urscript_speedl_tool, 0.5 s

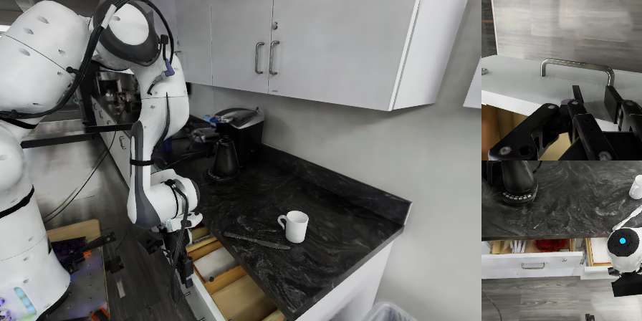R -152 611 532, 23 92 -31, -55 39 74, 30. Camera 545, 1 37 93, 100 -2 0

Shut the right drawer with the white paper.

speedl(in_tool([-0.132, 0.004, 0.014, 0.02, -0.39, 0.15]), a=5)
rq_move(168)
